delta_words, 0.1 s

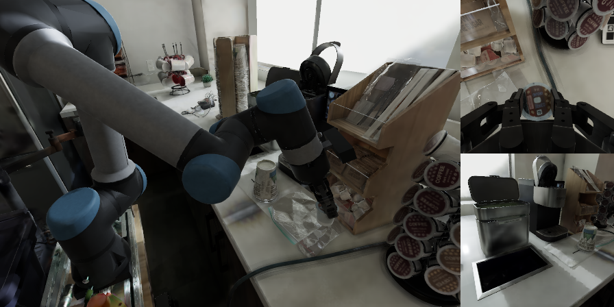R 196 375 388, 42 91 -2, -4 0 -100, 33. Camera 520, -4 50 87, 100 8 0

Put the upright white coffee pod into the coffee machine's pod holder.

R left 5 up 77 away 100 ccw 9 close 33
